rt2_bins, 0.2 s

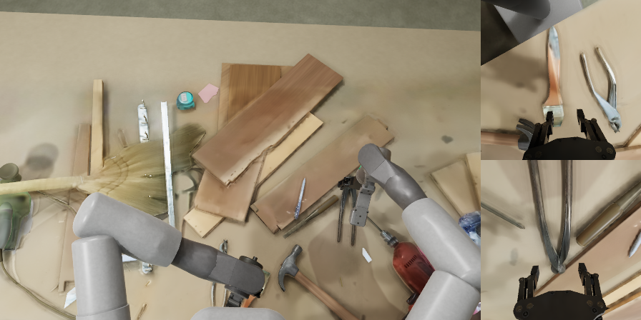R 564 -309 68, 17 -3 -98, 14 99 0, 64. L 244 6 58, 5 -2 -100, 37 93 0, 39. Camera 67 12 1170, 46 3 -89, 7 -100 0

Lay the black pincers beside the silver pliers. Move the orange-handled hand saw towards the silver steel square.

0 128 128 128 128 128 128 31 125 125 129 128 128 122 119
